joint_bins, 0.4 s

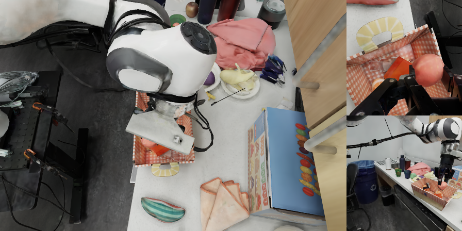R joints -13 33 2 -76 -10 94 -78, 625 -174 161, -28 -9 -95, -90 37 23, 41. Camera 654 -410 749, 6 45 -89, 100 -8 2

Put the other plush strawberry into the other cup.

128 127 128 126 128 129 129 4
